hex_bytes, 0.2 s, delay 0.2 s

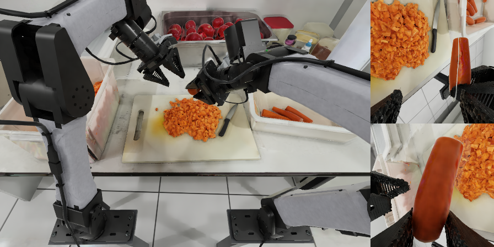R 25 360 396, -64 65 42, 60 76 -27, 34. L -31 348 433, 65 75 -13, 71 -66 -25, 67. Camera 562, 1 79 61, 100 -1 0

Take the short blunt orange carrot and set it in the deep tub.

800800800800800800FFF8208508647AD7DE80D473
